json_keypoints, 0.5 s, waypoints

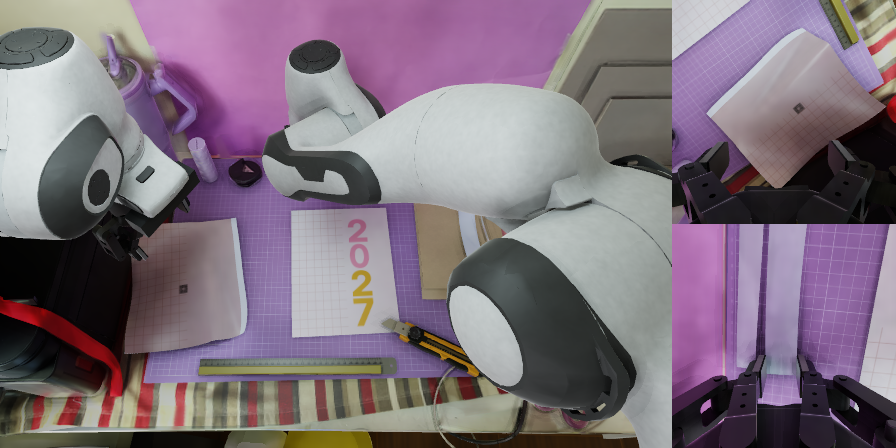R 662 44 22, 11 2 -99, -99 -13 -11, 26. L 449 261 176, 0 0 -100, -87 50 0, 85. Camera 154 2 757, 47 0 -88, 2 -100 1
{"right": {"points": [648.7, 41.7, 141.0, 684.3, 46.8, 24.2, 638.8, 40.7, 19.2]}, "left": {"points": [449.4, 260.3, 296.2, 403.4, 286.7, 176.4, 494.4, 234.5, 175.9]}}

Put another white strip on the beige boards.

{"right": {"points": [640.9, 41.3, 173.3, 663.6, 44.6, 55.1, 643.9, 41.8, 53.0]}, "left": {"points": [449.7, 260.2, 296.1, 403.5, 286.5, 176.4, 494.5, 234.4, 175.8]}}
